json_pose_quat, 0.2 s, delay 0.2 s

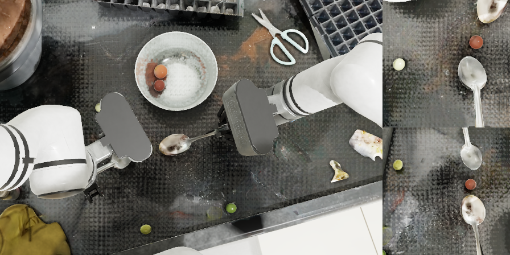R 280 -140 83, 6 44 -90, 99 6 10, 10. L 257 105 79, 7 10 -99, -96 -27 -9, 13. Camera 144 -33 873, 19 -7 -98, -25 -97 2
{"right": {"position": [0.280, -0.140, 0.083], "rotation": [0.130, -0.660, -0.716, -0.187], "gripper": 0.010}, "left": {"position": [0.257, 0.105, 0.079], "rotation": [0.062, -0.798, 0.599, 0.004], "gripper": 0.013}}

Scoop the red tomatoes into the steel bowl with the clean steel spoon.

{"right": {"position": [0.280, -0.132, 0.063], "rotation": [0.132, -0.659, -0.716, -0.190], "gripper": 0.000}, "left": {"position": [0.256, 0.099, 0.061], "rotation": [0.061, -0.797, 0.600, 0.006], "gripper": 0.000}}
